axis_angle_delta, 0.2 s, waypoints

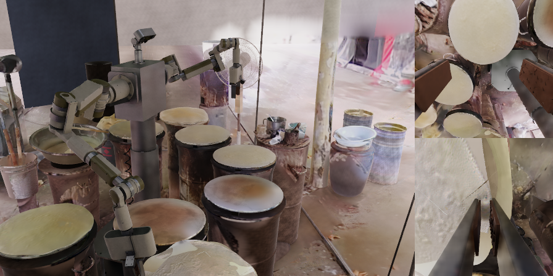R 446 -837 81, 17 5 -98, -95 -26 -18, 9. L 419 379 417, 0 1 -100, 1 -100 -1, 84. Camera 985 -1676 916, -32 88 -34, 94 34 0

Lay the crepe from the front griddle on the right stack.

right gripper: 0.0
left position: 0.0 0.0 0.0
